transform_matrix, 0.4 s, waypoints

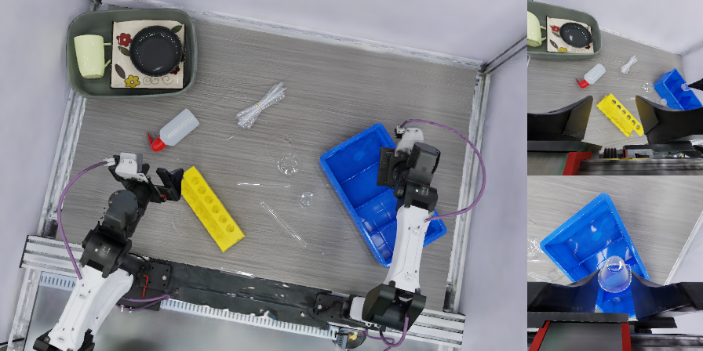R 387 -330 144, 47 9 -88, 17 -98 -1, 55. L 271 236 271, 89 -13 -43, 2 -94 33, 86. Camera 147 -22 1526, 12 1 -99, 18 -98 1
right matrix: 0.863 0.174 0.475 0.387 0.147 -0.985 0.093 -0.330 0.483 -0.010 -0.875 0.144; gripper: 0.055
left matrix: 0.453 0.019 0.891 0.271 0.303 -0.943 -0.134 0.236 0.838 0.331 -0.433 0.271; gripper: 0.086

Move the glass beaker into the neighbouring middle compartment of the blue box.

right matrix: 0.842 0.140 0.521 0.399 0.120 -0.990 0.072 -0.330 0.526 0.002 -0.850 0.105; gripper: 0.014
